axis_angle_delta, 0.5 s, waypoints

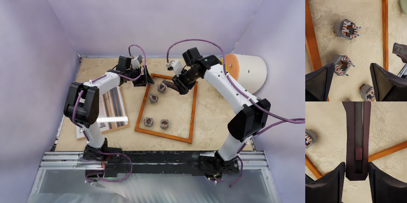R 333 -93 195, 22 34 -91, 84 -55 -1, 35. L 403 98 137, 45 -67 -58, -21 -72 67, 58. Camera -118 30 856, 48 4 -88, 9 -100 0

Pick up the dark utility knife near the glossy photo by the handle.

right position: 4.0 -0.4 -3.6; rotation: 0.28 -0.41 -0.87 17.6; gripper: 0.0
left position: 5.2 7.3 -3.1; rotation: 0.97 -0.05 -0.25 18.3; gripper: 5.8
